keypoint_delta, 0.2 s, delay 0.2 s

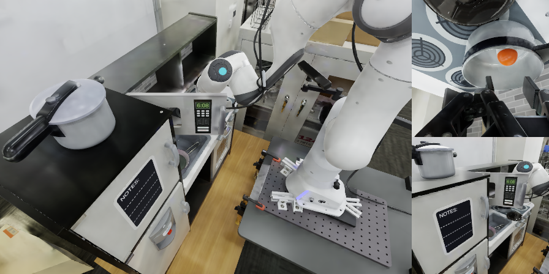R -32 587 722, -21 80 56, -93 1 -36, 41. Camera 691, 0 75 66, 100 0 0

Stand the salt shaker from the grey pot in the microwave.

R488509509499496502506495509
